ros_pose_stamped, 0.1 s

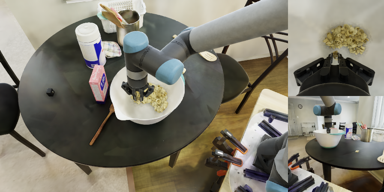R 558 92 84, -1 0 -100, -90 -43 0, 16. Camera 273 446 732, 34 -47 -82, -81 -58 0
pose: {position: {x: 0.5578, y: 0.0918, z: 0.0842}, orientation: {x: 0.847, y: -0.532, z: -0.002, w: 0.001}}
gripper: {position: 0.0163}

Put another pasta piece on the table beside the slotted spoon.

pose: {position: {x: 0.5591, y: 0.0917, z: 0.0868}, orientation: {x: 0.847, y: -0.532, z: 0.000, w: 0.000}}
gripper: {position: 0.0161}
